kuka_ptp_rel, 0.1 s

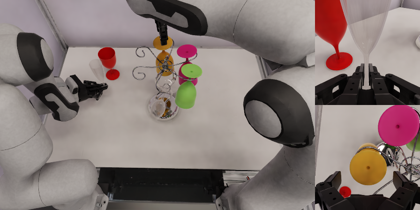R joints 32 10 1 -93 -6 102 69, 525 12 387, 6 -9 -99, -98 -19 -4, 85. L joints 11 24 7 -142 -108 118 118, 509 298 65, 61 -67 -42, -74 -67 1, 7. Camera -98 9 947, 50 2 -87, 3 -100 -1

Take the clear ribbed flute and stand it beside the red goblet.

R: PTP_REL {A1 -0.06, A2 -0.29, A3 -0.04, A4 -0.81, A5 0.02, A6 0.55, A7 -0.05}
R: GRIP(84.5)
L: PTP_REL {A1 -0.03, A2 0.37, A3 0.01, A4 0.11, A5 -0.11, A6 -0.12, A7 0.22}
L: GRIP(0.0)
